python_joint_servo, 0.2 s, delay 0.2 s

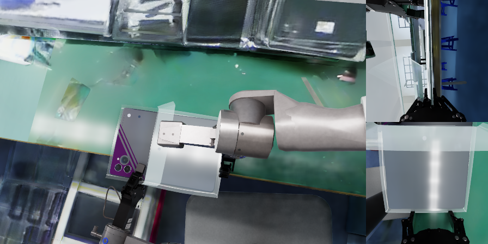R joints 72 14 -103 -101 86 66 -18, 276 65 16, 3 17 -98, 99 -13 0, 70. L joints 50 31 10 -91 73 1 54, 237 255 10, 96 -29 0, 0 1 -100, 7. Camera 147 3 850, 23 19 -96, 5 -98 -18
right.servo_j([1.252, 0.239, -1.793, -1.757, 1.498, 1.159, -0.316])
right.gripper.move(0.070)
left.servo_j([0.873, 0.540, 0.178, -1.581, 1.281, 0.010, 0.944])
left.gripper.move(0.007)

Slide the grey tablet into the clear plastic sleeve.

right.servo_j([1.343, 0.241, -1.862, -1.785, 1.584, 1.096, -0.332])
left.servo_j([0.850, 0.531, 0.191, -1.544, 1.282, -0.001, 0.962])
left.gripper.move(0.028)
